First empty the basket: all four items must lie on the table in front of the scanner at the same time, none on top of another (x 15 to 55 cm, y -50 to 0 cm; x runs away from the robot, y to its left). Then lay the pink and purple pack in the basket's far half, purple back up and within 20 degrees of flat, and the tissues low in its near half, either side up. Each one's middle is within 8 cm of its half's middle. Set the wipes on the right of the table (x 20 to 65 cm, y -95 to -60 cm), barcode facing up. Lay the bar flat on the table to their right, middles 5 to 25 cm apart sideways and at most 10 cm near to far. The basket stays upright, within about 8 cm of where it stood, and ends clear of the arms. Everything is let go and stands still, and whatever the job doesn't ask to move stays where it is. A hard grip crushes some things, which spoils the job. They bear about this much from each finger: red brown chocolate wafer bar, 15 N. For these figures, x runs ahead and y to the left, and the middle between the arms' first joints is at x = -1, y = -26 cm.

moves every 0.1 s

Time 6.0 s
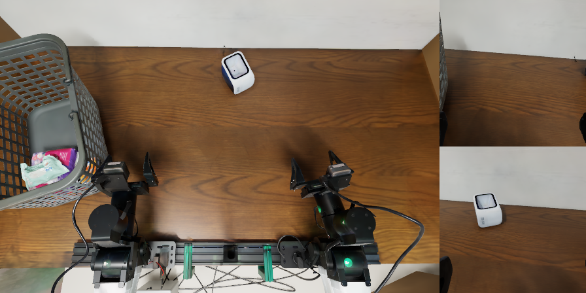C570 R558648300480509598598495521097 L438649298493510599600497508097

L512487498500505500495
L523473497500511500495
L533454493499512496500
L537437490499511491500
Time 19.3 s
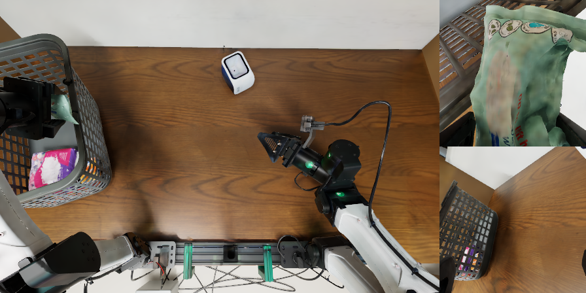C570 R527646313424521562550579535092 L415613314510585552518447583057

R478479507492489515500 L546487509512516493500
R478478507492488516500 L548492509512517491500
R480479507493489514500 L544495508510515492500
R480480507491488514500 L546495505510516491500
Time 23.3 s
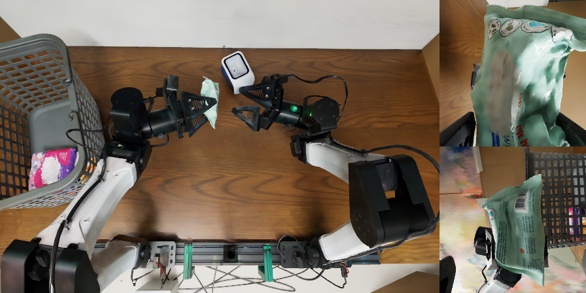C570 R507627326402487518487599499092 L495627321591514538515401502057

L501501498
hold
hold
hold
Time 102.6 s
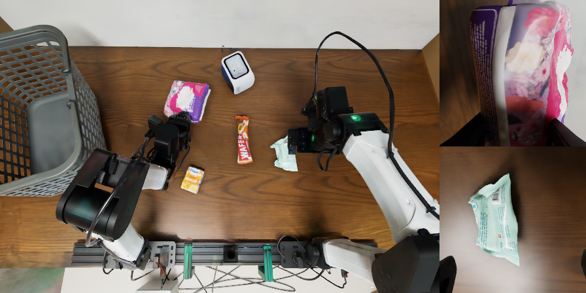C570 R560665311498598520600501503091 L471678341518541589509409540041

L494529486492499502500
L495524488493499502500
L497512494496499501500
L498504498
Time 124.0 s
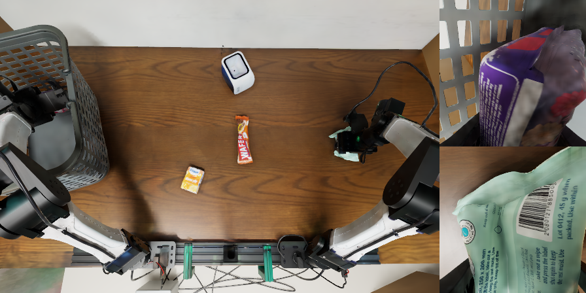C570 R606695319498599514600502502064 L363662348474568568527573437052

R501499500500500500527 L500502500500500500540
R501499501500500500515 L500499500500501500536
R500499501 L501489501502501502517
R501499501 L501486501502502502508
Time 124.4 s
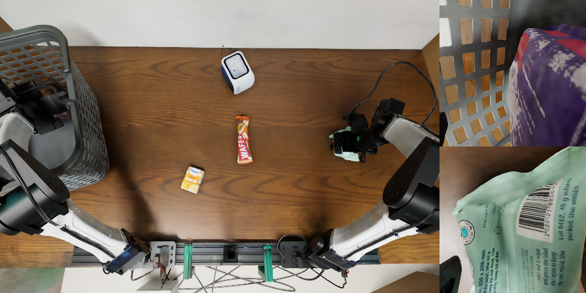C570 R606695319498599514600502502084 L363667347474571566529571436097

R501499501 L501486501502502502500
R500499501 L501486501503501502500
L501486502503502502500
L501487502502501502500
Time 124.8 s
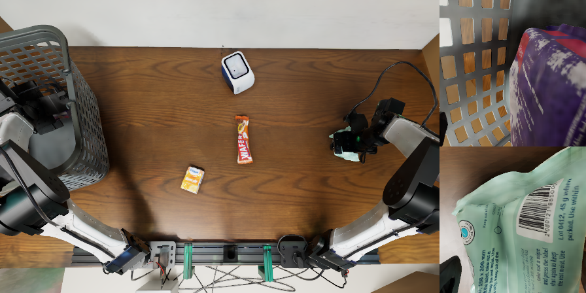C570 R606695319498599514600502502084 L363666347474570566529571436097

L501488502502501502500
L498496508
L494504513
R501485499 L495516509498501499500
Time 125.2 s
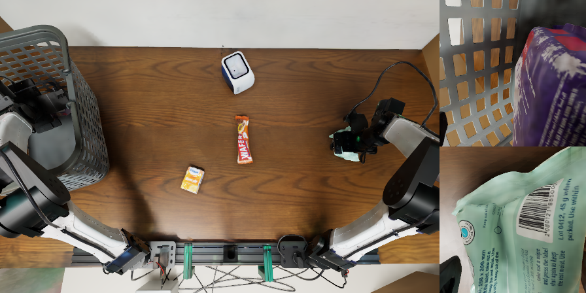C570 R606695319498599514600502502084 L363664348474569567528572437097

R501470496 L497526506497501499500
R503470500 L498528504496501498500
R502464505504500497500 L500533501496500498500
R497463501 L501536498495500497500
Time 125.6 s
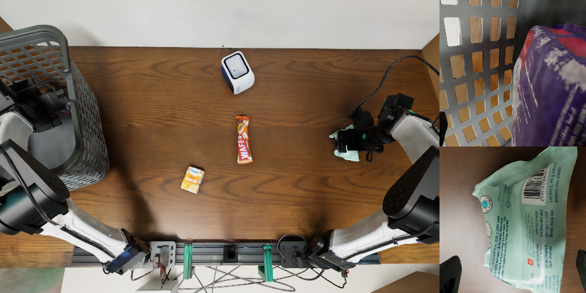C570 R604685317497599511600503502084 L362665349473569568527573437097

R494460499 L503541495494500496500
R483464505503500498500 L505545491492500495500
R471473508503500498500 L506546489492500495500
R462481508 L505543488492500496500
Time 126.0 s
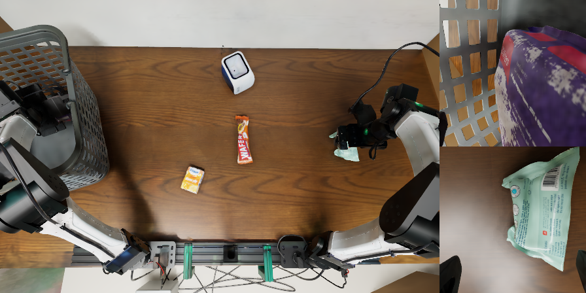C570 R598675317498599512600502504084 L363670347475571565528570434097

R460489507 L506539485491499496500
R460494506500504500500 L507536482490499495500
R458498503499504500500 L508533479490499495500
R457500501499504500500 L509526476488499495500
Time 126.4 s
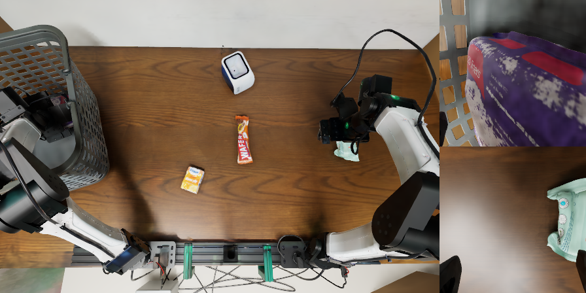C570 R584671320498599514600501506084 L366677343479577560530564429097

R457501500498505500500 L508517473486499495500
R457502498497505500500 L505506474487499496500
R458503499497505500500 L500491480490499499500
R459502501498505500500 L495480486493498501500
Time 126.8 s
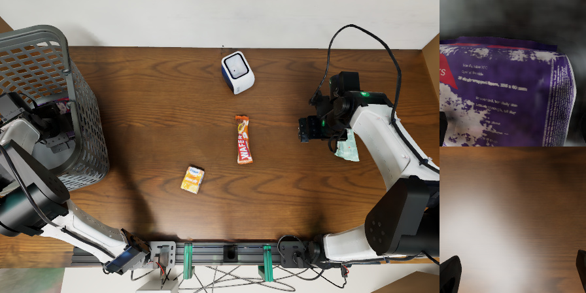C570 R570671321498599512600502506084 L372681334486586549534550421097

R459501503499505500500 L491472493496498502500
R459500506499505499500 L489463497499498503500
R459499508499505499500 L489459498500498504500
R459502508499505499500 L489457498501498504500
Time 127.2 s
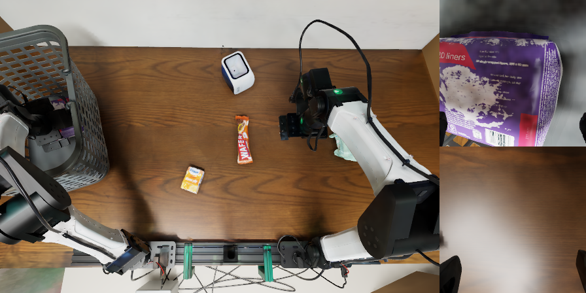C570 R554668322497599513600502506084 L373671331488589544535546418097

R460507507498505499500 L490455497501496502500
R461508506497505499500 L491453494501495501500
R462507507497505499500 L491452493502493500500
R472507506498505499500 L490461496503493500500
